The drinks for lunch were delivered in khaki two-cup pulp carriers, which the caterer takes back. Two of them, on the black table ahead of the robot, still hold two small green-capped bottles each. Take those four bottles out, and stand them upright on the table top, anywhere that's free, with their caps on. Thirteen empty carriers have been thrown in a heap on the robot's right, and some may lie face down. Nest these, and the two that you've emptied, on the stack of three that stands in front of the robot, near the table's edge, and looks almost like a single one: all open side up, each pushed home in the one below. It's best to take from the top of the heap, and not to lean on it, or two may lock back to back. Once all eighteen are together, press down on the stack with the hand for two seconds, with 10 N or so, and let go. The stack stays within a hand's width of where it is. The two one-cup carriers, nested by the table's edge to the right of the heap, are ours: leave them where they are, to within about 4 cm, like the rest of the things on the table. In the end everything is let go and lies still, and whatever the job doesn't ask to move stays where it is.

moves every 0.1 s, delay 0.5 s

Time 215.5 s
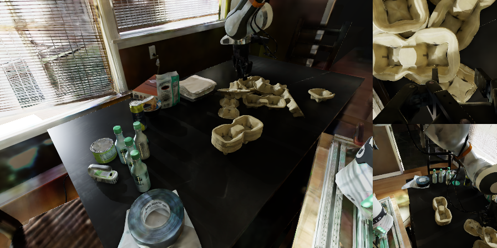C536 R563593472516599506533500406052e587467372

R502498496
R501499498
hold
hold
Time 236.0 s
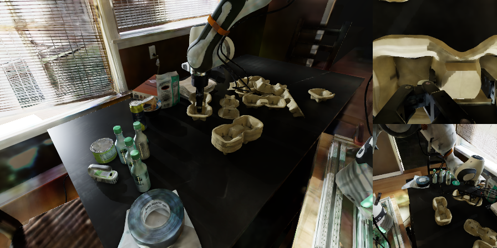C536 R509614437500600500491500400059e571474370

R498502502
R498502502
R498502502
R498502502
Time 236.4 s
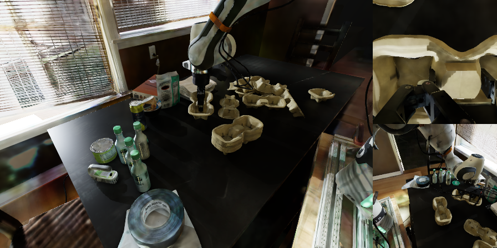C536 R510612436500600500491500400059e571473369

R498502502
R498502502
R498502502
R498502501
R497502501
R497502502
R497501502
R497500502
R498500501
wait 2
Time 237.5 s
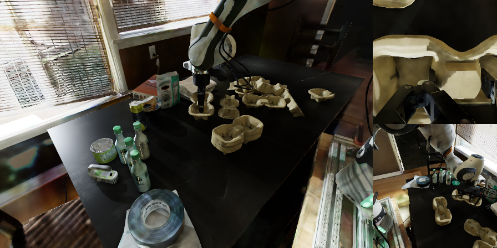C536 R510613436500600500491500400059e571473369

hold
hold
R505492496500505500490
R508484491500509500490
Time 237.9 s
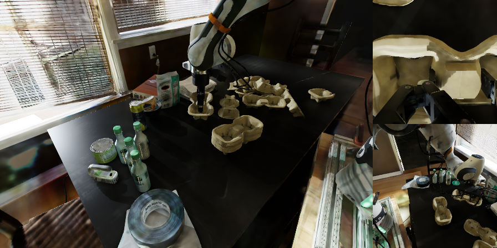C536 R509613437500600500491500400059e571474369

R516474483499517499490
R524464474499523499490
R533460465499526499490
R538459459499527498490
R533468463499520498490
R535475460499519498490
R537480457499521498490
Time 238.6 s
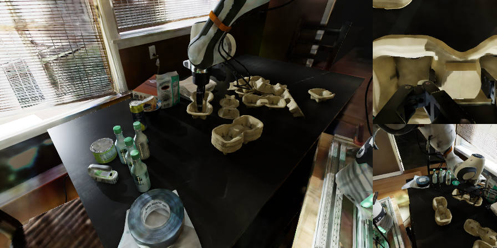C536 R510610436499600499480499402059e573471367

R533486462500518498490
R535488460500520499490
R536490459501522500490
R531492465501519500490
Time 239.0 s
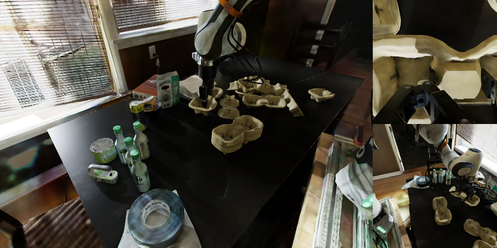C536 R517602429499600499460499408059e578463360

R532493464501521500490
R532493463501523501490
R535496460502523501490
R538497456502522501490
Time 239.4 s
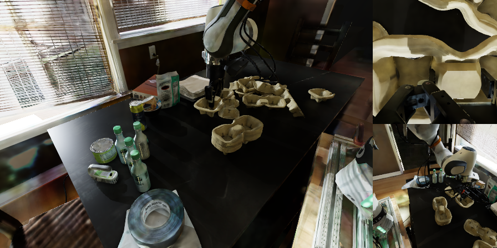C536 R525600420501600497444498417059e582458354

R534497460502517501490
R529505465501515501490
R525513470501513501490
R518523478501510501490
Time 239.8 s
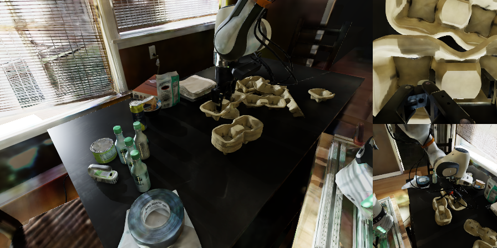C536 R533600412502600497428499430059e587454349

R512530484501507501490
R507524490501505500490
R504523493501503500490
R501521495
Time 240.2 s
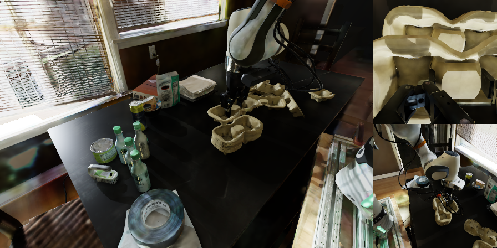C536 R541603404502600496419499441059e590452346

R500520496
R500520496
R500514497
R500513498
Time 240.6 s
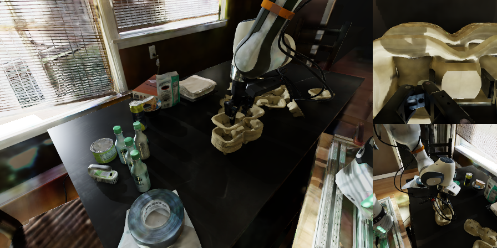C536 R544610401501600497417499445059e587453348

R500512499
R500512500
R501509500
R501509500
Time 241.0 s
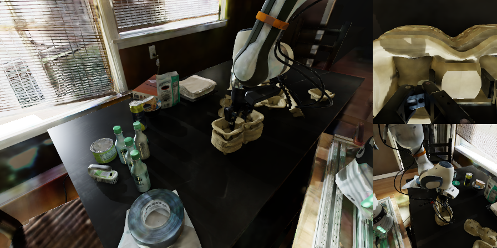C536 R545615400501600497416499446059e584456351

R501509501
R501510501
R501509501
R501507501
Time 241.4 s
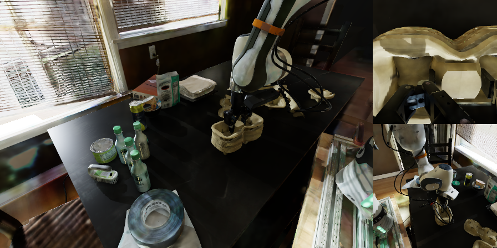C536 R544618399501600497416499446059e582457353

R501505501
R501503501501501501516
R502503500501501501516
R502503500501501501516
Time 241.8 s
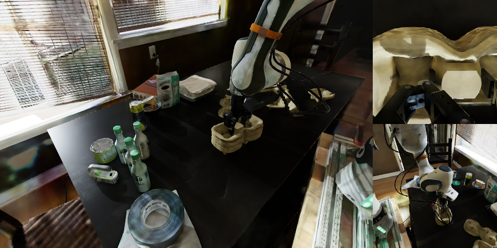C536 R544620399501600497416499446059e580459354

R502503500501500500508
R502502499
R502500499
hold
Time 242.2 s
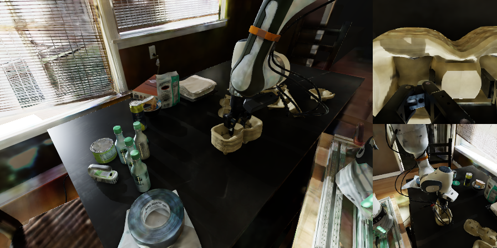C536 R544621400501600497416499446065e580459355

R501498499
R501498499
R501498499
R501498499
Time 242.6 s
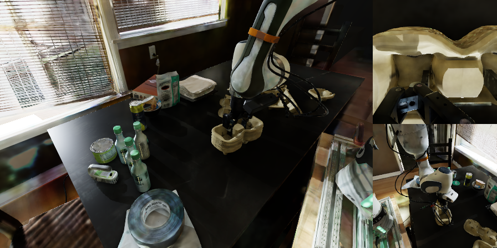C536 R544622400501600497416499446074e579460356

R501498499
R501498499
R502498499
R501498499
R501498499
R500498499
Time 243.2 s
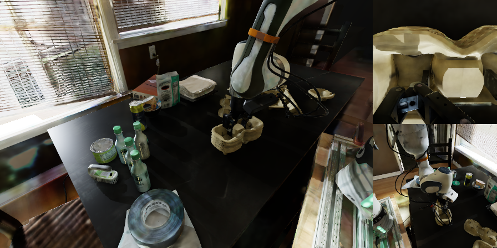C536 R544622400501600498416499446074e579460356

R500498499
hold
hold
hold
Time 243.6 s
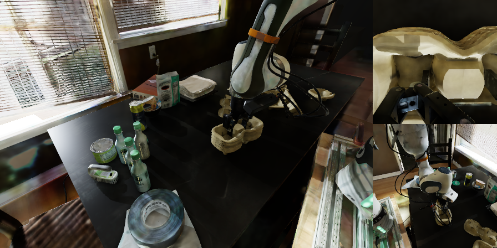C536 R545622400501600498416500446074e579460355

hold
hold
hold
R500490500
R500479500
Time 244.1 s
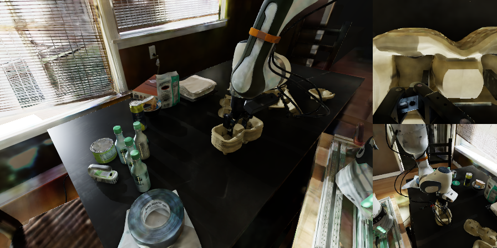C536 R545621399501600498416500446074e579459355

R501460501500502500500
R503445501
R508431505499506499500
R514423509500509499500
R519419513500511499500
R523419516501512499500
R526422520501512499500
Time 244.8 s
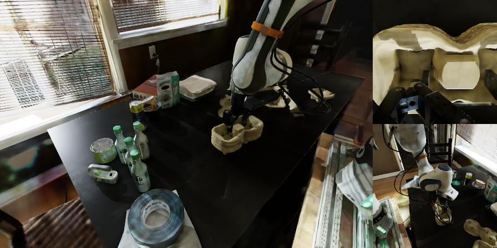C536 R544614401500600499415500447074e584456350

R529425525501513498500
R534433536501513497500
R538440546501514497500
R539457549501513497500
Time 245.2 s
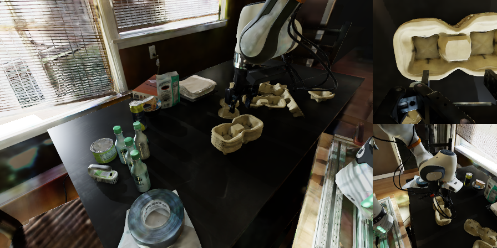C536 R547592406500600500411499455074e599448338

R537471548501512496500
R535481545500510495500
R526489535500507495500
R525495537499506495500
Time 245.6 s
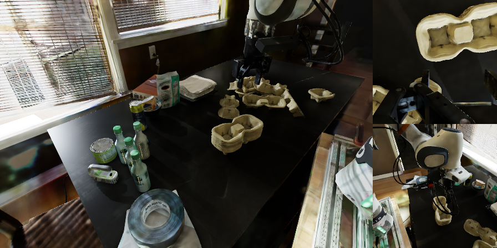C536 R554572413498600501406499466074e612446329

R527499540499506495500
R532501546499507495500
R527502540499505495500
R528505541499505495500
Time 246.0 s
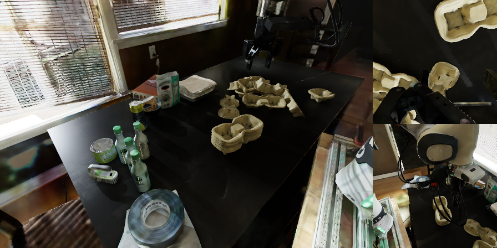C536 R563564424497600503403498476074e616446327

R527508542499505496500
R529510546499506497500
R524510541499505497500
R522516542499505498500
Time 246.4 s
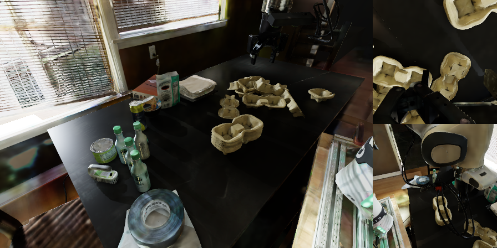C536 R570562433498600505401499483074e614446330

R520522542500506498500
R522528545500507499500
R518525539500506499500
R518530538500506499500
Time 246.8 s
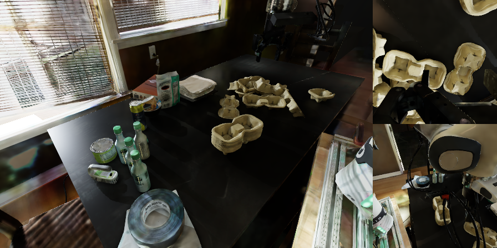C536 R579563443500600505400501491074e611447336

R516535537500506499500
R517540537501506499500
R514535532500505499500
R513539530500505499500
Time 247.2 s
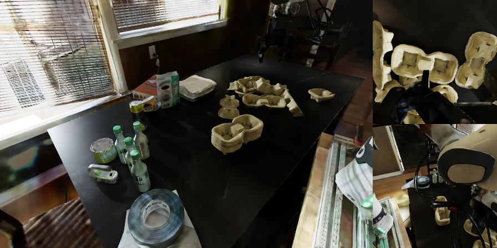C536 R584568450501600505400501497074e607448343

R512542529500505499500
R512547529501506499500
R510541525501504499500
R509542525500504499500
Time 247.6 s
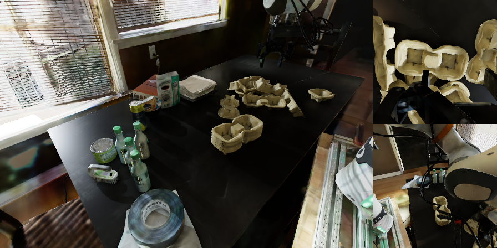C536 R589576456501600506400501504074e603451351

R507540524500504500500
R506538524500504500500
R506536522500503500500
R505532520500502500500
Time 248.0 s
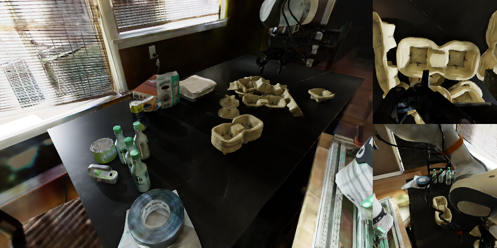C536 R593588462502600507401501511074e598456360

R502524517
R502521516500501501500
R501519515
R501518514500501501500
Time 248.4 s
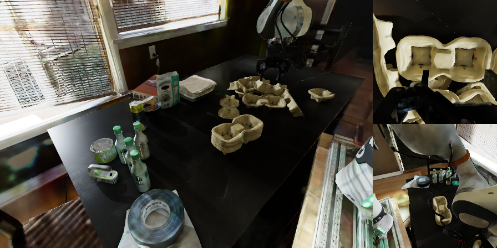C536 R595597465503600507401502516074e594460366

R502519514
R502519513500501501500
R501520513
R501519513
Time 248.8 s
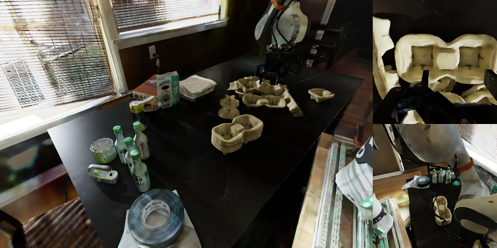C536 R596601467503600507402502518074e593464370

R501516512
R500513511
R499511510
R499510510
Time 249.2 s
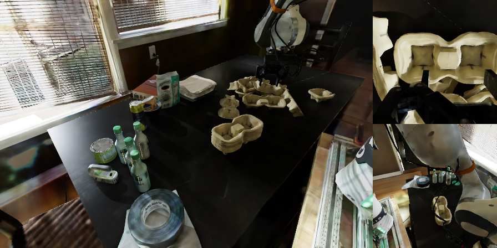C536 R597604468503600507402502520074e593465372

R499510510
R500509508
R501507506
R500504503
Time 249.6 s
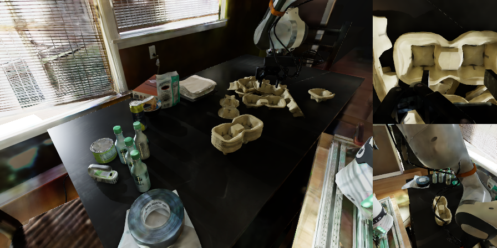C536 R597605468503600507402502520074e592466374

hold
hold
R499498499
R500498498
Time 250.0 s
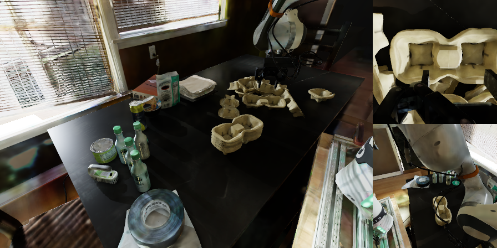C536 R597608470502600507402501519074e592468375

R500498498
R500498498
R500498498
R500498498
